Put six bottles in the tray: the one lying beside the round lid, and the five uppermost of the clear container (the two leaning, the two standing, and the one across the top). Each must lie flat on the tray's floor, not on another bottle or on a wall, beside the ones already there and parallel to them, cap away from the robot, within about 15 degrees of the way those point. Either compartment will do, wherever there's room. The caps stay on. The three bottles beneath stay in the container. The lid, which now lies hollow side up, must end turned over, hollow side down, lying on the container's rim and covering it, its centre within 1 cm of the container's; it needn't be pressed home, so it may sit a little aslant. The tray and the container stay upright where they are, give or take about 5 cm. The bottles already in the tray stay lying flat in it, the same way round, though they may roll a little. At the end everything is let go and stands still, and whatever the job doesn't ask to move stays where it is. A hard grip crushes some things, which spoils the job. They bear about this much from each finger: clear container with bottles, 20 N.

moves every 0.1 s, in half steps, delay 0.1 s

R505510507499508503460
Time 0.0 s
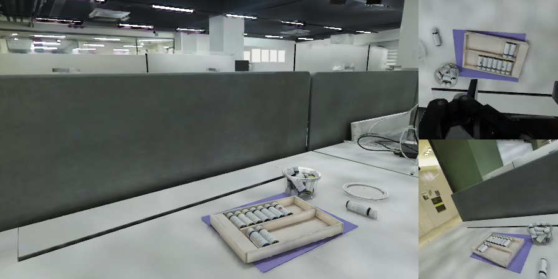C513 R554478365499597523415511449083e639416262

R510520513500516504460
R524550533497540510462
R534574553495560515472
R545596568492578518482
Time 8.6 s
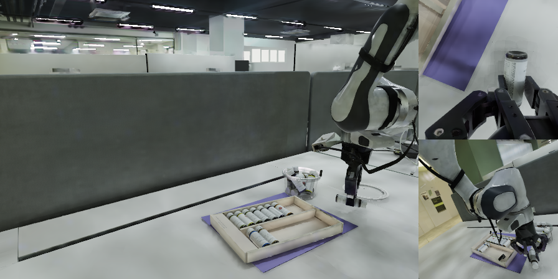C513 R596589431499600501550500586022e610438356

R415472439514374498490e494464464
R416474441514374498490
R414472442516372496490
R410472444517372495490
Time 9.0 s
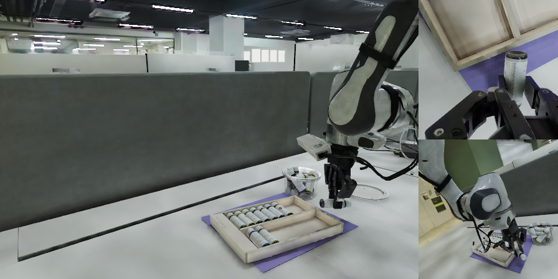C513 R582588425498600505492495600022e609435353

R408472442517372493490
R407472441517372493490
R407472441516372491490
R407474441518372491490
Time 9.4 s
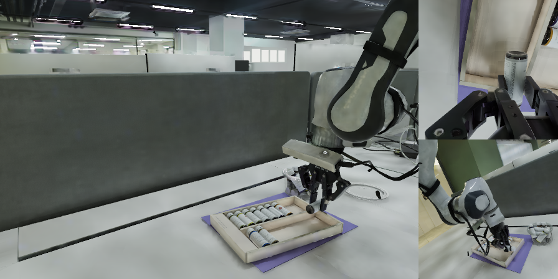C513 R568586419496600509435491576022e607434351

R406474443518372491490
R405474441519374488490
R405474441519374488490e466484470
R408478444519378488490
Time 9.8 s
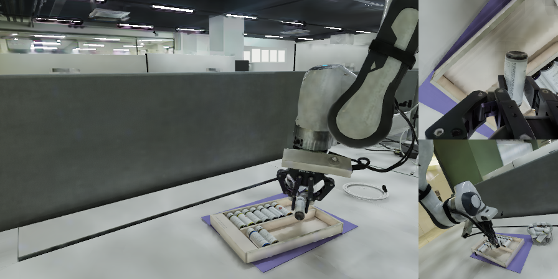C513 R553584412495599513403492524022e604433349

R409482446518382486490
R433496458515408490490
R452508472512432493490
R472508485507458497490
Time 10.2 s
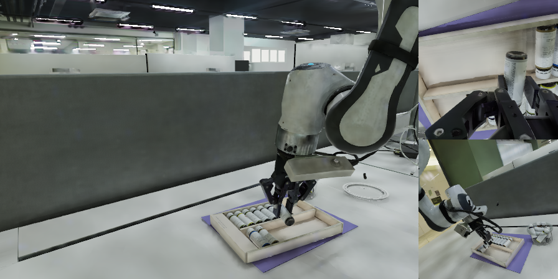C513 R542583406494598517404499473022e599433348

R484508493504474500490
R490506496503482503490
R490504496503486503490
R489502494503488503490
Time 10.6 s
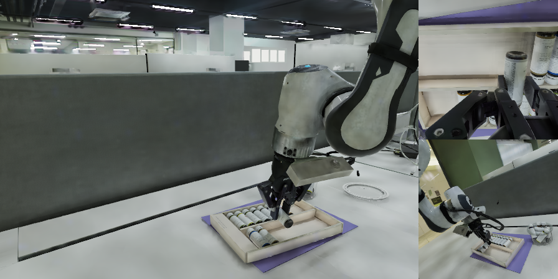C513 R541584405494598518407501464022e598434348

R488502492503488503490
R490502491502492504490
R493500492501494502490
R498500494
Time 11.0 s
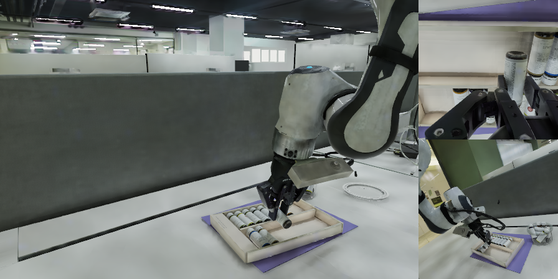C513 R539584405492598519408500460022e597434348

R500498496
R503498497
R503498497
R503498497
R503498497
R503498497
R503498497
hold
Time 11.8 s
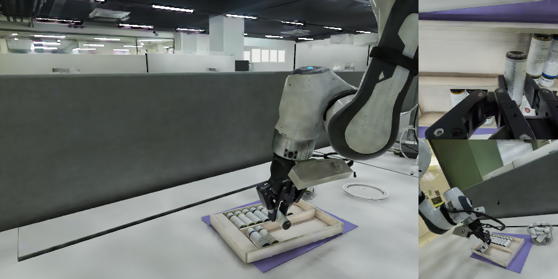C513 R539585404492598519409500459022e597434348

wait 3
R503506501
R504518500503502501490
R504526498
R502536495
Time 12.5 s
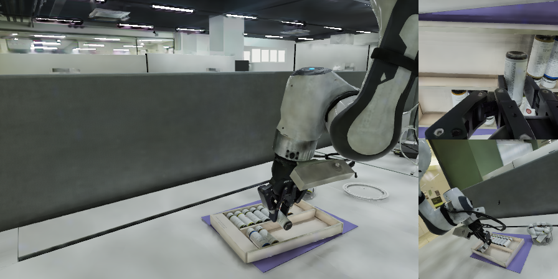C513 R540585404492598519409500458022e596434348

R498536490
R497532488
R497524488
R500518489496504500490
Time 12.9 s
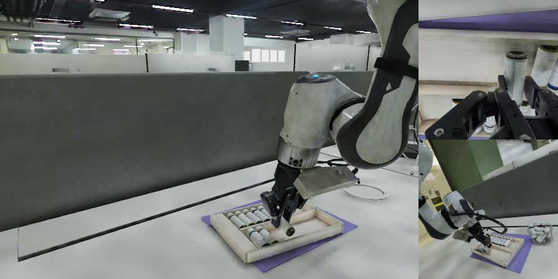C513 R541588403492598520409501458022e594436348

R500516489493504499490
R499514492490504496490
R500516494484504493490
R501518497480504493490
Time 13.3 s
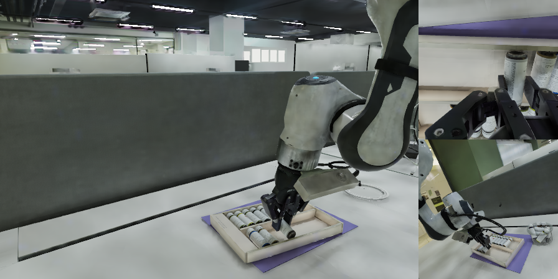C513 R541589401492598518409500459022e594436348

R500522500479502491490
R498526501477502490490
R496532502477502492490
R494534500479502491490
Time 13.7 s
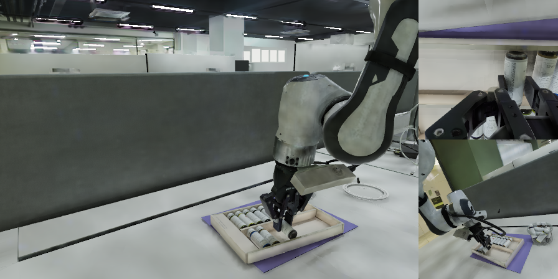C513 R542590401496599511409501459022e599437351

R494536500483500494490
R493536499483500496490
R493532499486502497490
R493526499488502498490
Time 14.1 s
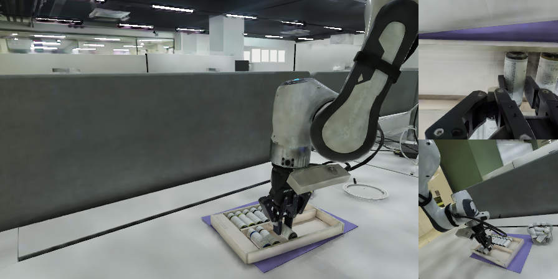C513 R542592402499600505409501459022e601439354

R492522497490502497490
R492516497493502499490
R492514497493502499490
R492512497493502499490
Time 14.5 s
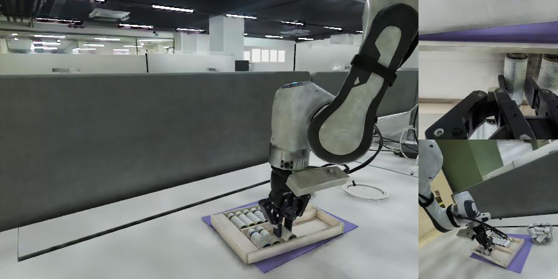C513 R542594402499600504409501459022e601441355

R492512497493502499490
R492512497494502500490
R493510499
R496506500
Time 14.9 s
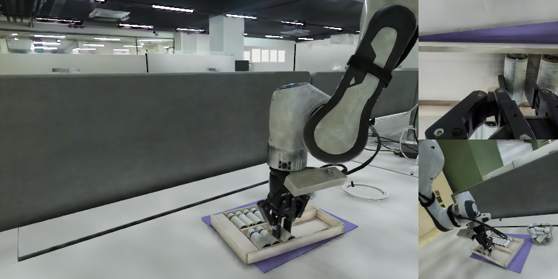C513 R541595401500600502409500460022e601442356

hold
hold
hold
hold
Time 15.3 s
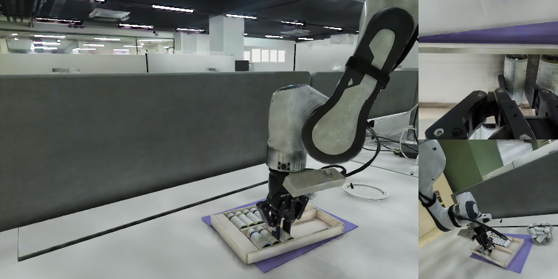C513 R541595401499600500408500460022e601443357

R501500502500500500514
R501500502500500500508
R501500502500500500508
hold
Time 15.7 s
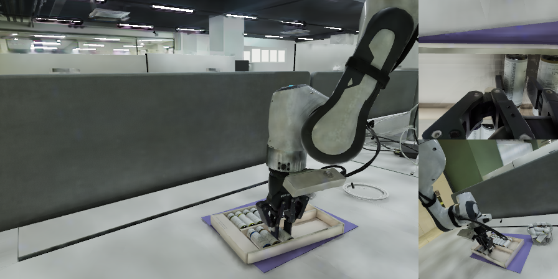C513 R541596401499600500408500460029e601443357

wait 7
R500480500
R500462500
R509424516501492502500
R520390533502486504500
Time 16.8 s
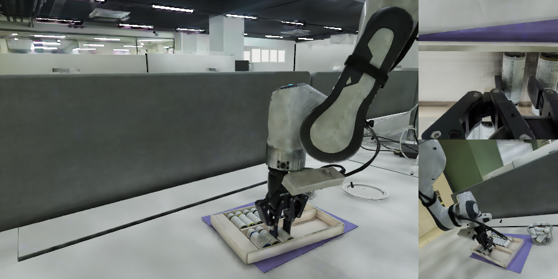C513 R540594401499600500408499460030e603442357

R543384573503472512500
R565394603503460518500
R581422625503450524500
R582450637502446527500
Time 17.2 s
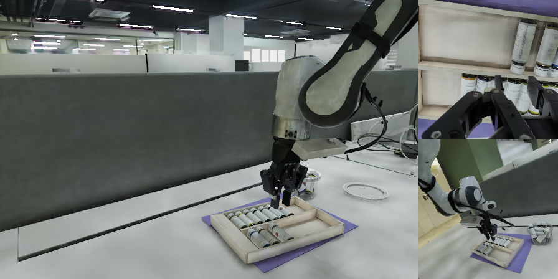C513 R544579413492600500415493447030e614437355

R571468644504442531500
R555480646505442535500
R546486650508442536500e604600555
R541488654509442537500e591614554
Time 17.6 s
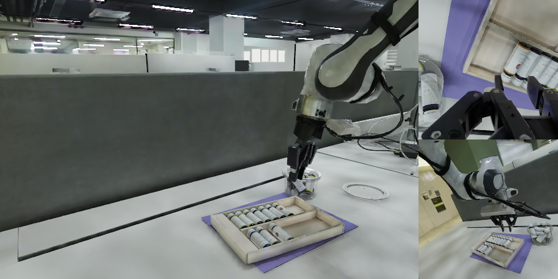C513 R559571434479598499436485425030e632441359

R537488651511446537500
R534488648512448536500
R522494618512460530500
R511500591510472524500
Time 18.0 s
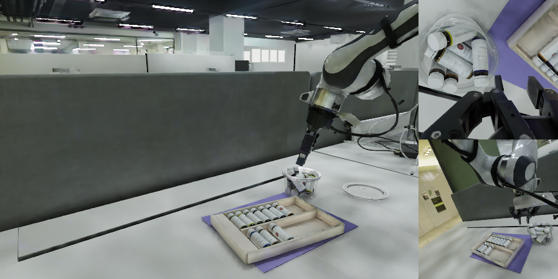C513 R568567455465593496462482409030e644454364

R496506553504484516500
R486508529501490508500
R484506515502496504500
R486504508
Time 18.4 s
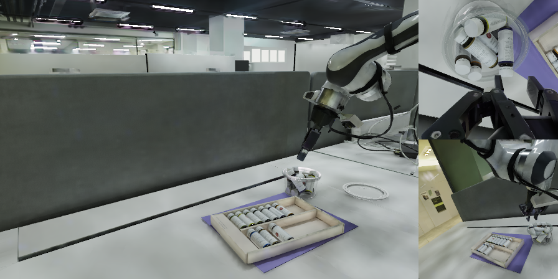C513 R570567463457590495472482406030e648463367

R490506506
R491506506
R493506505
R495506504
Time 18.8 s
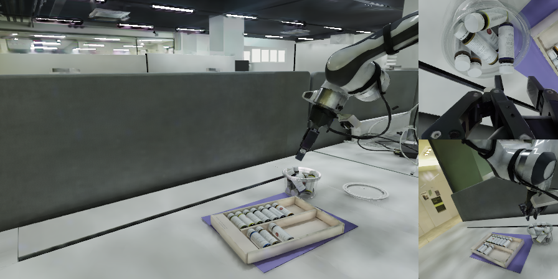C513 R569567464456590495472482406030e647464368

R500506504
R504506505
R506504504
R507504501
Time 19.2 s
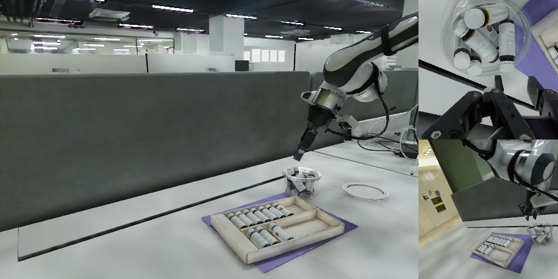C513 R568567464456590495472482406030e647464368

R504502500
hold
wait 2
R497510497
R496520495501502502500
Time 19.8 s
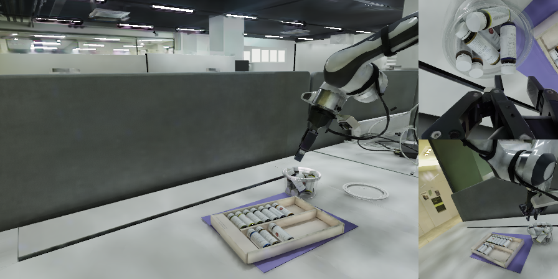C513 R569568464457590495472482406030e647465368

R490532496
R483540496
R479542496
R477540496
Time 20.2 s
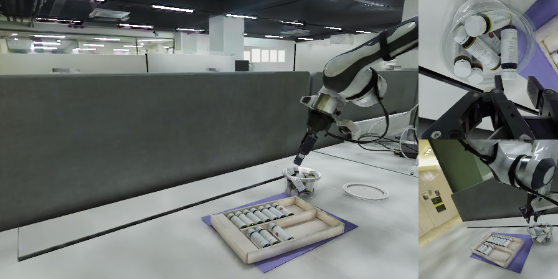C513 R568571463457590495472482406030e646466369

R480530499
R484524504
R490518506
R490514506
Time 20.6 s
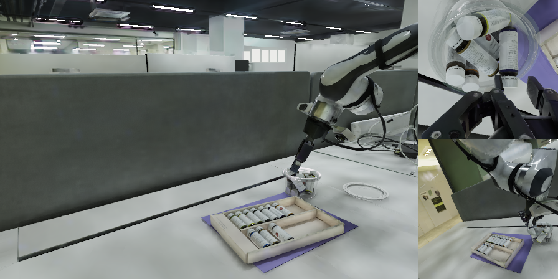C513 R565576462457590495473482406030e645469370

R492512507
R491510506
R494506507
R496504506
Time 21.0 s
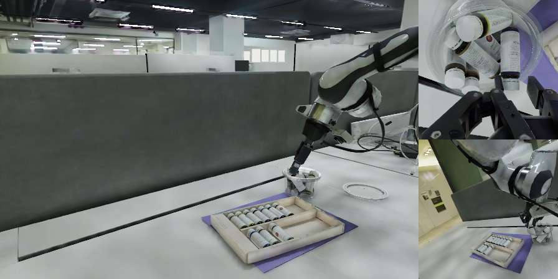C513 R565578462457590495473482405030e644470370

R496502506
R498502505
R496502506
R497502503
R497502503
hold
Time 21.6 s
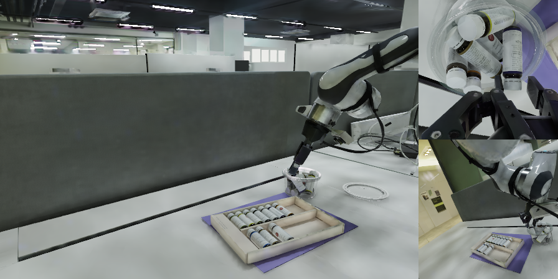C513 R564578463456590496472482406030e644470370

hold
hold
hold
hold
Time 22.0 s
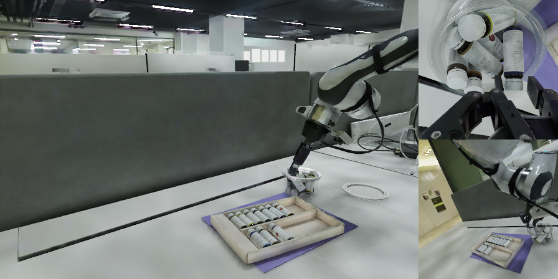C513 R564578463456590496472482406030e644471371

hold
R499498498500500500469
R499498498500500500469
R499498498500500500472
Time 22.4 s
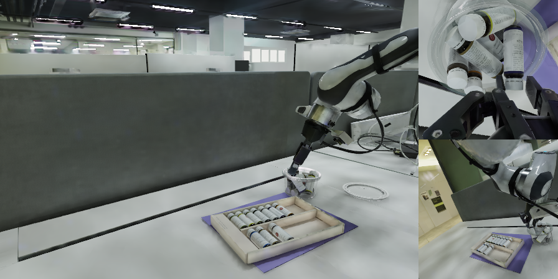C513 R564578463456590496471482406024e644471371

R501498497500500500478
R501498497500500500479
R501498497500500500479
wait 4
R501494497
R503490497
R502482495
R504476494
R507464491
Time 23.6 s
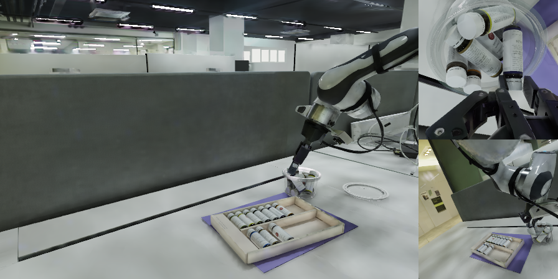C513 R564578464456590496471482406021e644470371

R511456489
R514444486
R516434485
R515416483496498495490
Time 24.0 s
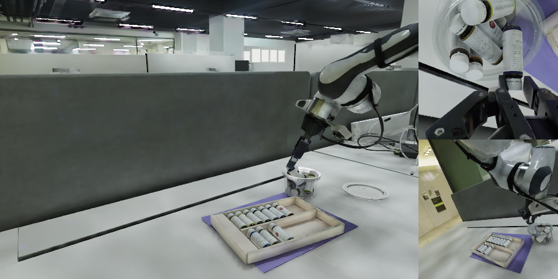C513 R563572465455589498471483406021e645468370

R515400483493498494490
R504404462486508486490
R492416438479516480490
R477456399470530469490
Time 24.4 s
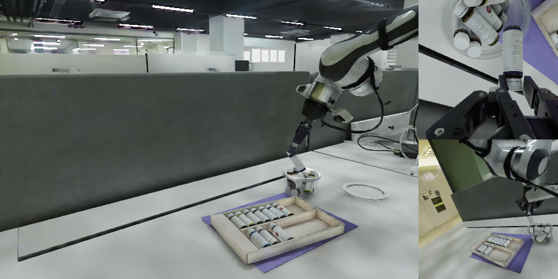C513 R563560465457590498468483407021e644462368

R463490371464540459490
R459522355463548450490
R461538350463552446490
R467542354469556444490e382422466
